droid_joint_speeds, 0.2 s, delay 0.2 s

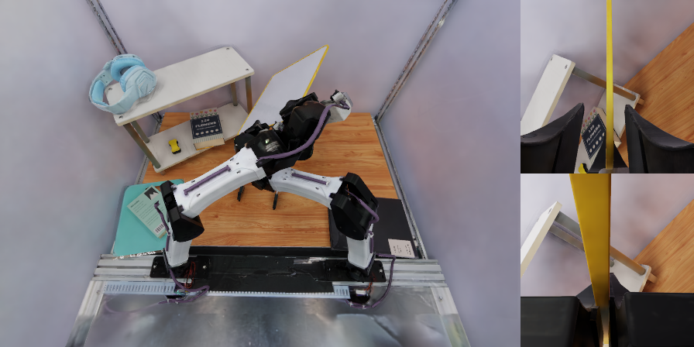R joints 57 113 88 28 76 45, 417 34 304, 94 -33 1, -22 -65 -73, 3. L joints -62 114 127 -27 -50 38, 365 -74 420, 97 -19 -15, -24 -64 -73, 35. Camera -113 11 861, 51 2 -86, 2 -100 -1

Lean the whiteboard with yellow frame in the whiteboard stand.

[0.00, 0.00, 0.00, 0.00, 0.00, 0.00, 1.00, 0.00, -0.01, -0.01, 0.00, 0.00, 0.00, 0.62]
